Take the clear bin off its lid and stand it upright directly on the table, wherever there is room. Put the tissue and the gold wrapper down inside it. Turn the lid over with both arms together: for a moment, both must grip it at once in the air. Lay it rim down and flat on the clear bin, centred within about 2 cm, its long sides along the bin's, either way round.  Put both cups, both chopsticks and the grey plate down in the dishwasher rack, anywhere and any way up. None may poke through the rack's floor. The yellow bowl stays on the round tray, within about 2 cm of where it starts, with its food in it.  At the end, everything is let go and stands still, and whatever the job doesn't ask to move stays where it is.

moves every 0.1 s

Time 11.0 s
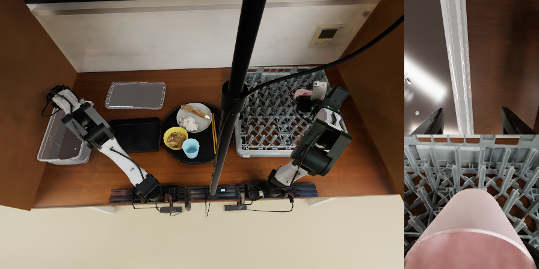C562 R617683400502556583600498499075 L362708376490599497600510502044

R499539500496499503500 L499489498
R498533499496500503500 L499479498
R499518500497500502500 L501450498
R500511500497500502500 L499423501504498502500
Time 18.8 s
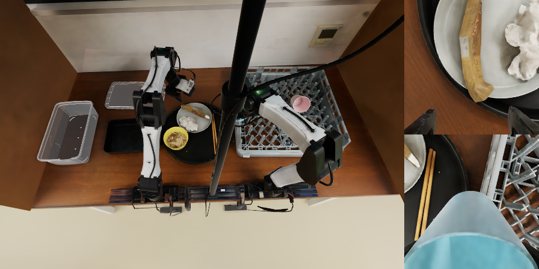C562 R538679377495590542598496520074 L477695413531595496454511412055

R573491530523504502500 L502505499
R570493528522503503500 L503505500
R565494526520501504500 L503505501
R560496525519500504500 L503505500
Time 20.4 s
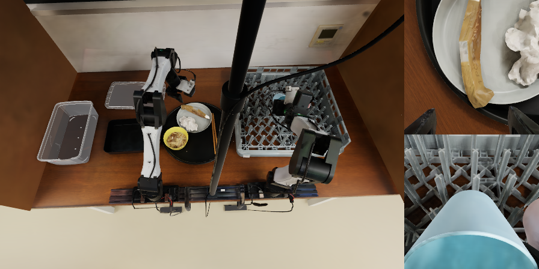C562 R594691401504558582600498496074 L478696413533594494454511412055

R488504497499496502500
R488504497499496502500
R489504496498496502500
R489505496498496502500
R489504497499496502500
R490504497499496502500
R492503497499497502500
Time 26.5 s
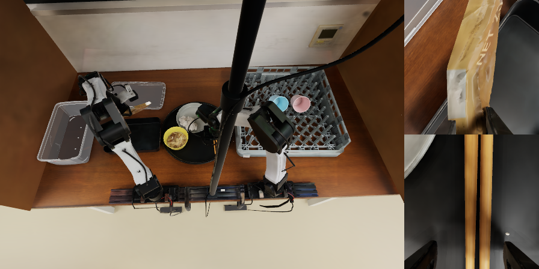C562 R513723369498599515600501505052 L409697390528595516567493426022

R506509494497500497500 L424481482505467501490
R504507495498500498500 L422481485506467502490
R503505496 L419483488506467503490
R503505496 L418488486504466502490
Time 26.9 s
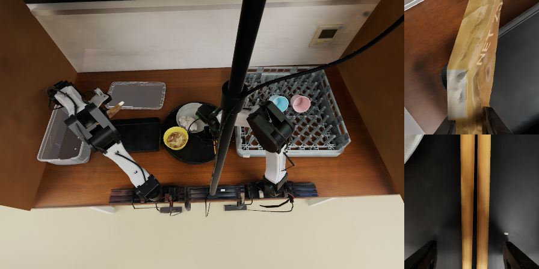C562 R514724368499599514600500506052 L387695383520595525587495451022

R503505496 L418490485503466502490
R503505496 L418490484503466502490
R504505496 L419490484503465501490
R504505497 L424499486503468501490
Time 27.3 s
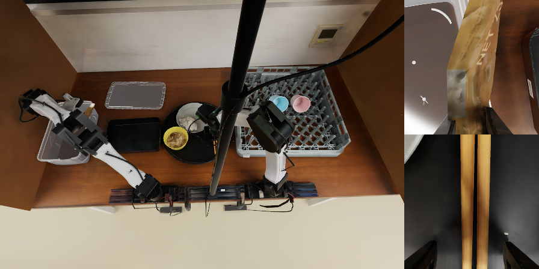C562 R514724368499599514600500506052 L356696377506595530599497490022

R504505497 L429508488503471501490
R503505496 L446529496502483501490
R503505496 L460545503502493501490
R503505496 L476550508503501501490
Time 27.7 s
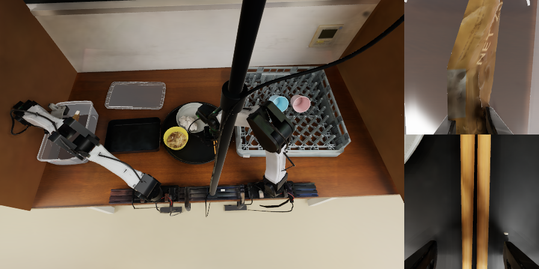C562 R514724368499599514600500506052 L339711375501595530600496508022

R504505497 L486546509503503502490
R504505497 L495531505503503502490
R503505496 L503524501502503500490
R503505496 L504510501502502500490
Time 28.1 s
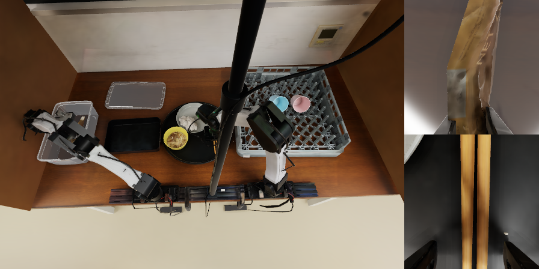C562 R514724368499599514600500506052 L338724376501595531600497507022

R503505496 L502496502502502501490
R504505497 L503496501
R504505497 L503495501
R503505496 L503495501
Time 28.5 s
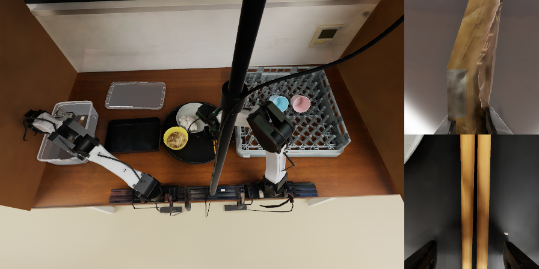C562 R514724368499599514600500506052 L338724376500595531600498507022

R503505496 L502496501
R503505496 L502496501
R504505497 L502495501
R504505497 L502495501
R504505496 L502496501
R503505496 L502496501
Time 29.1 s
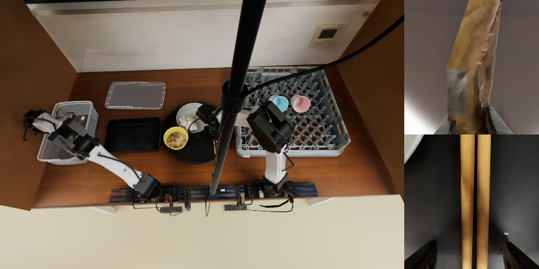C562 R514724368499599514600500506052 L338724376500595531600498505022

R503505496 L502496501
R503505496 L501496501
R504505497 L500496502
R504505497 L500496502
R504505497 L499496502
R503505496 L500496501
R503505496 L499496501
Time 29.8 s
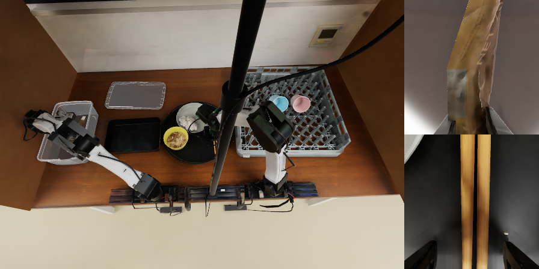C562 R514724368499599514600500506052 L338724376501595532600497505022

R503505496 L499496501
R504505497 L498496501
R504505497 L498496501
R503505496 L498496501
R503505496 L498496501
R503505496 L498497501
R504505496 L498497501
R504505497 L498497501
R504505497 L499497501
R503504496498500498460 L498497501501500500528
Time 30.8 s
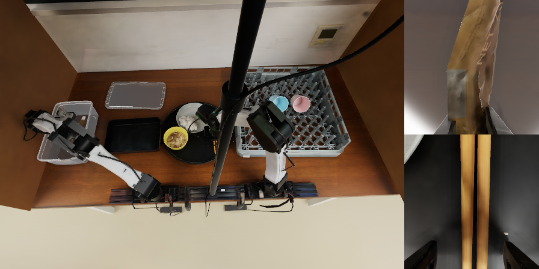C562 R514724368499599514600500506041 L339723376501595532600497505024

R503503496498500498460 L498497500501500500528
R502503497498500499479 L497497501501500501521
R502503498499500499495 L496497501
R502503498 L497486497
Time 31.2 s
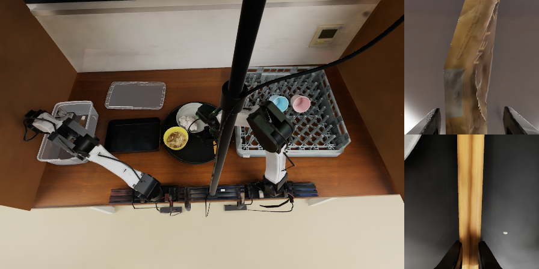C562 R514724368499599514600500506014 L339723376502595532600496505048

R502503498 L497475493501500503500
R501497502499500499506 L497443482503500505500
R500490505 L497414472504500507500
R502470510 L504401470504499508500
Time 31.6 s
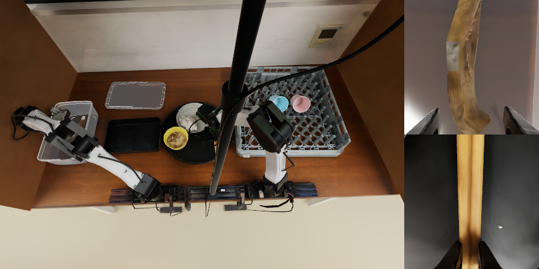C562 R516723367503599511600497506014 L341706370501595532600497506048

R502451516 L509402474504498509500
R516420525502500504500 L535443493502496505500
R526393532504500507500 L555482508499493501500
R536394540505501510500 L584513516495488494500
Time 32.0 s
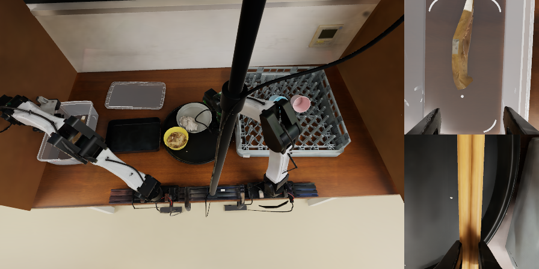C562 R525707369510600501599490504014 L347683366490592537599506510048

R542412540505501510500 L601524522492485491500
R554450540501499507500 L599520518491482491500
R561475543499498506500 L587511512492479494500
R562493545499496505500 L577509508492478496500
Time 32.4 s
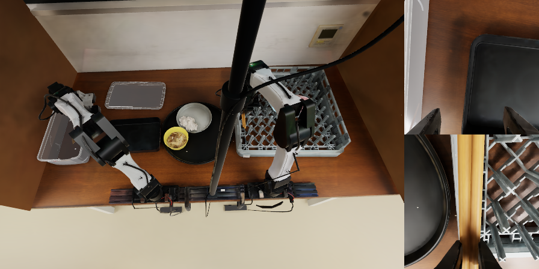C562 R545687382504600500600496496014 L382686375495595531598500518048

R559506543498495504500 L576511507492478496500
R545512534499494503500 L575512508492478496500
R533513528501494503500 L574512508492478497500
R516515519504494503500 L574511507491477497500
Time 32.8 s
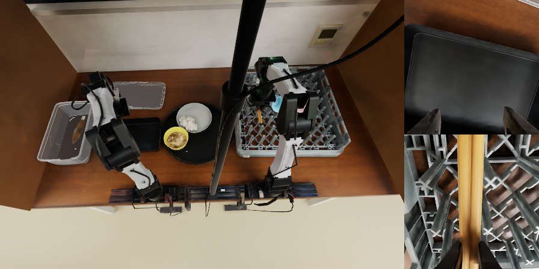C562 R566694392503600494600497496014 L414686381495597524595497532048

R503518516507495503500 L575512505491477497500
R495522505504496503500 L573512506492476498500
R493524497501498502500 L572511506492476499500
R493524498 L571510509492476500500
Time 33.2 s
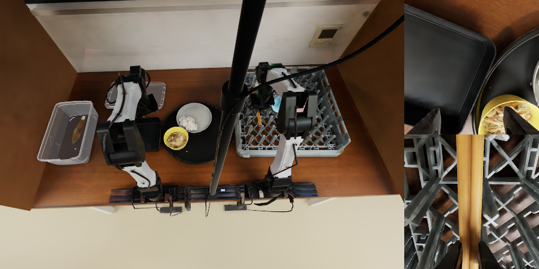C562 R566703394502600497600498499014 L442686383496599516590496544048

R493526500 L570510515494476500500
R493524500 L569514518494476501500
R494523500 L569518517493477501500
R495514501 L564524517494478501511
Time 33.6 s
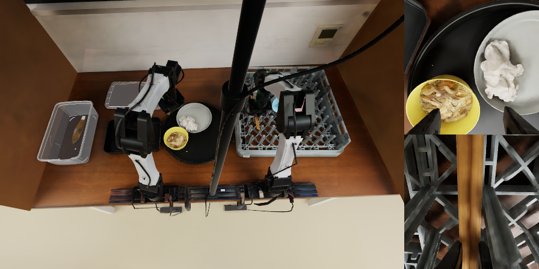C562 R566710393502600497600498499014 L469687388497599510582497558051

R495507502 L558530515494479502511
R495503502 L541531510495483502520
R495501502 L529529508496486503515
R495501502 L509520503497491503513
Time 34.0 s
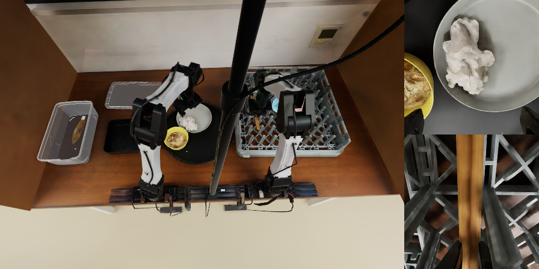C562 R566710393502600497600498499014 L483693390496600506574499568073

R495501502 L498513503498495504507
R495501502 L494511502498497504500
R495501502 L495511502498499504500
R495501502 L496511501498499504500
R495501502 L496511501498499504500
R495501502 L496511501498499504500
R495501502 L496511501498499504500
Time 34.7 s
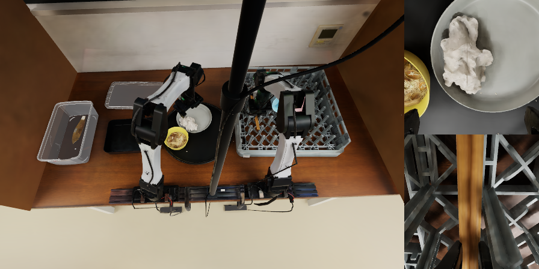C562 R566710393502600497600498499014 L484694390496600505571499570080

R495501502 L496511501498499504500
R495501502 L497509501499500503500
R495501502 L497506501
R495501502 L498503500
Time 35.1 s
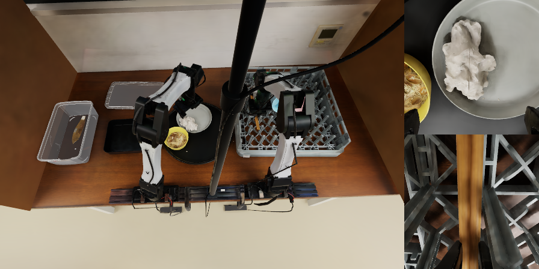C562 R566710393502600497600498499014 L483696391494600505571501571080

R495501502 L499503499
R495501502 L500503498
R495501502 L499503498
R495501502 L499503498
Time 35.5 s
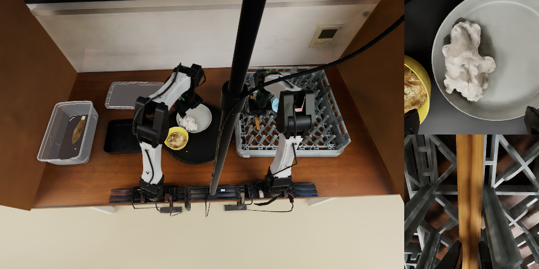C562 R566710393502600497600498499014 L483696391493600505571501571080

R495501502 L499503498
R495501502 L500502499
R495501502
R495501502
R495501502
R495501502 L499505503496501504500
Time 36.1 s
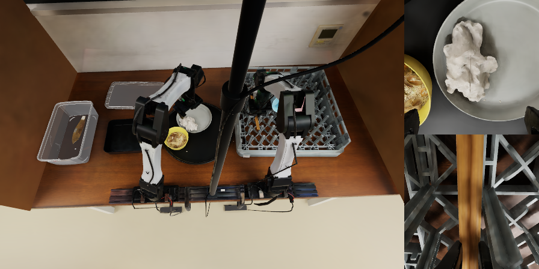C562 R566710393502600497600498499014 L483697390493600504571503571080

R495501502 L498509507492502508500
R495501502 L497516512490504510500
R495501502 L497518517493505511500
R495501502 L497532514498504506500
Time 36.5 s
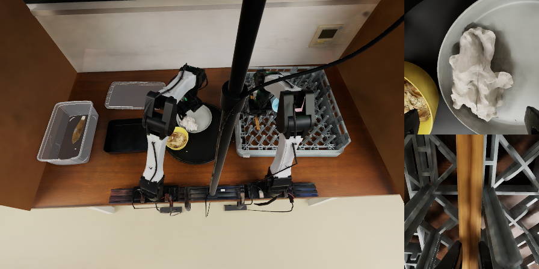C562 R566710393502600497600498499014 L481705392482598491571519568080

R495501502 L496546509502502502500
R495501502501499502514 L496541502
R495501502501499502508 L494533494498501502500
R496501502 L496518497
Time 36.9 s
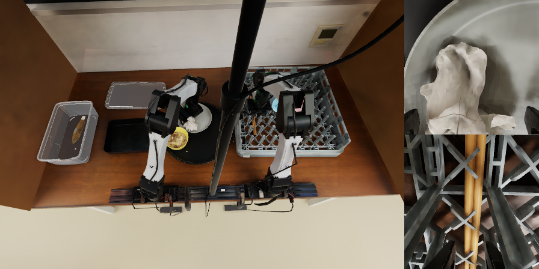C562 R565710393501600497600499500023 L481719393481598493572518567080

R498502502 L496509499
R498491502 L497505500
R499480502 L497505500
R495451503502501501500 L497502500
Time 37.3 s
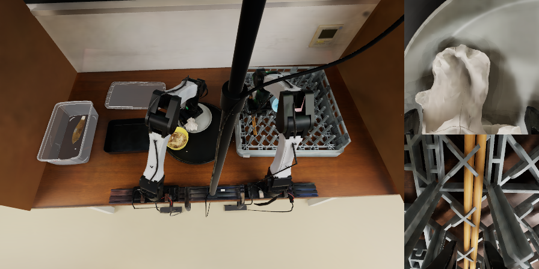C562 R565708392501600495600499501022 L481721393481598493572518567080

R492425504503501502500 L498499500
R467430505507507507500 L498499500
R441444507512512512500 L498499500
R412467495510518517500 L498499501500500501460
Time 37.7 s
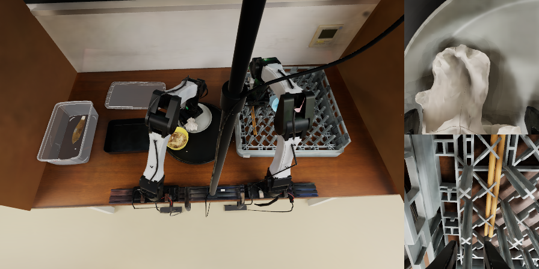C562 R558694392499600495600501498022 L481721393481598493572518567080

R397479489509524521500 L498499501500500501460
R402491486507527522500 L498499501500500500460
R415502481502527522500 L498499501500500500460
R438518484500525519513 L498499501500500500469
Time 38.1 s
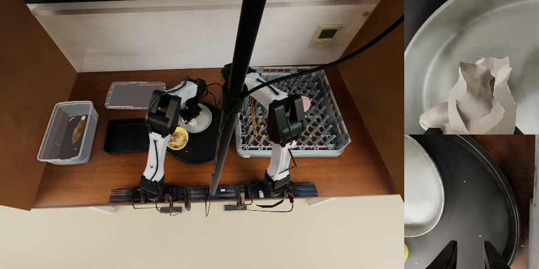C562 R523697390478597508595523481025 L480721393481598494572518566031

R451528486499523517513 L499499501500500500469
R470531488498517511514 L499499501500500500469
R482529492498511507508
R489532498498506503500 L499487501
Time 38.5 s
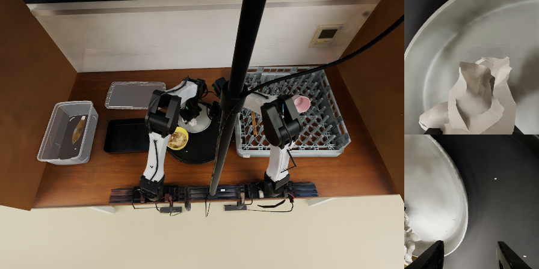C562 R513709388469594513589533468042 L480721393481598494573518566031

R492540501498502500500 L499475501
R493535499497501499500 L486444501502503499490
R493524500 L474417501504506498490
R492509503 L441406495507511497490
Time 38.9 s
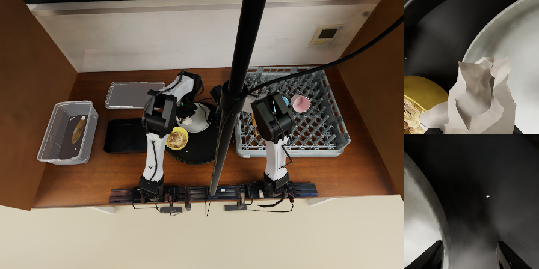C562 R512721388470595510589531466042 L475712388477596483573528563031

R492502504 L417406493512517495490
R492502504 L405437483509519497490
R491504504 L407472473503521500490
R493502503 L417498472499522501490
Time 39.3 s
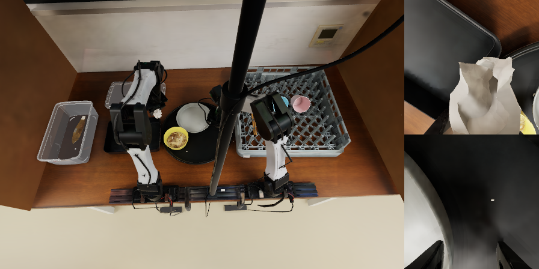C562 R511722389470595511588532466042 L441690384481598496580518557030

R494500502 L422504473498523501490
R495500501 L423497473500523500472
R495500501 L424491474502523500473
R495500501 L425489476502523500473
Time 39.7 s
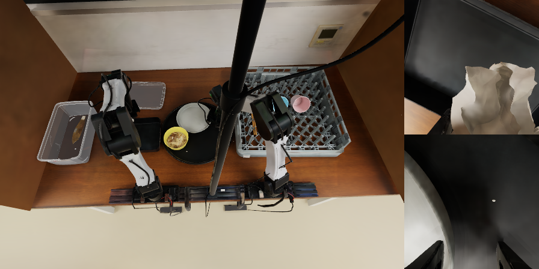C562 R511722389470595511588532466042 L415692377482598496586518547028

R495500501 L427490477502523500473
R495500501 L428491479502523500490
R495500501 L427491483503523499490
R496500501 L425491487503523499490
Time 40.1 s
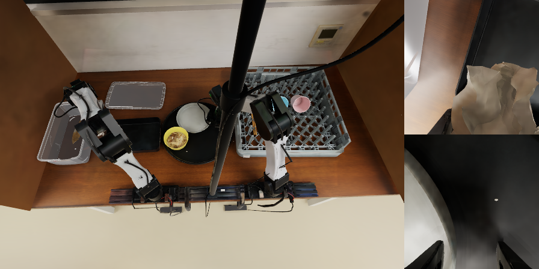C562 R511722389470595511588532465042 L384692366482598498593518533028

R497500502 L424493489504523499490
R498501501 L423494489504522500490
L424494489504522500490
L428501491504521500490
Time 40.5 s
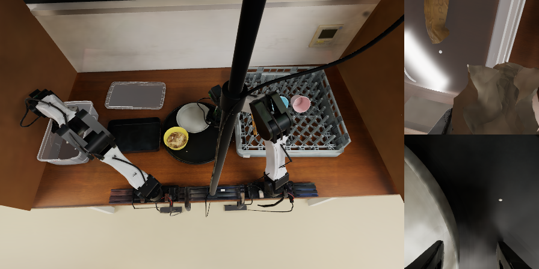C562 R510722389469595511588533465042 L356692358483599501597516519028

L431508494504520500490
L447529502504515499490
L459547510505511500490
L478556516505507500490
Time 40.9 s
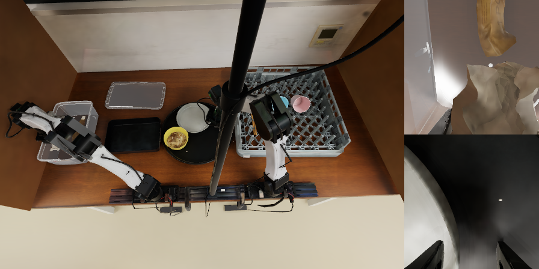C562 R510722389469595511588533465042 L337706356483599503598517508027

L490555518505504499490
L504544511503502497490
L511537508503501497490
L512518508503501497490
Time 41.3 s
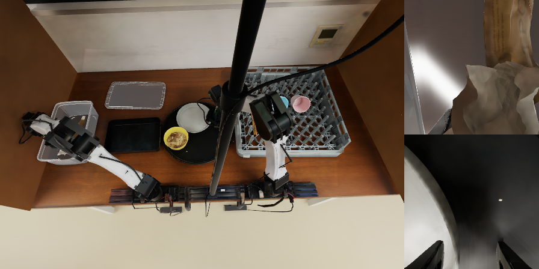C562 R510722389469595511588533465042 L335721357483598504598517507027

L511503508503501498490
L506495509504501499490
L506494509504501499490
L505493509504501500490
